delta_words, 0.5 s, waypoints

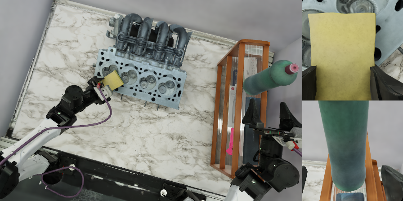R 350 660 78, 10 -14 98, 99 2 -10, 87. L -189 930 197, 68 43 59, 51 30 -81, 57. Camera 1072, 0 99 14, 100 0 0

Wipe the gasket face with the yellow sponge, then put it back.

R right 0 tipaway 0 open 1 L left 65 up 21 near 5 tipnear 1 tipleft 3 close 5
